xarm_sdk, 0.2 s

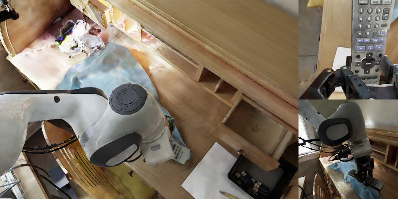R 532 -152 214, 19 -17 -97, 89 45 10, 48. Camera 379 -276 972, 25 34 -91, 80 -60 0
arm.set_servo_cartesian([532.0, -152.0, 214.3, 174.3, 13.8, 115.2])
arm.set_gripper_position(481)

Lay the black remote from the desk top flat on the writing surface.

arm.set_servo_cartesian([519.3, -160.0, 175.1, 174.5, 14.0, 114.1])
arm.set_gripper_position(79)
